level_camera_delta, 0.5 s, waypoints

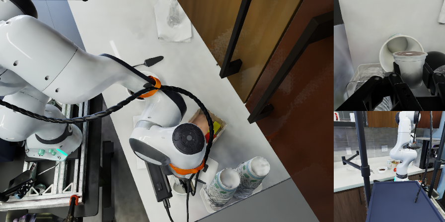R 47 865 198, 0 100 -1, -32 1 95, 35. Camera 1049, 0 89 45, 100 0 0

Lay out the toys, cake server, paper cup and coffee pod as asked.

R512532499500499500465
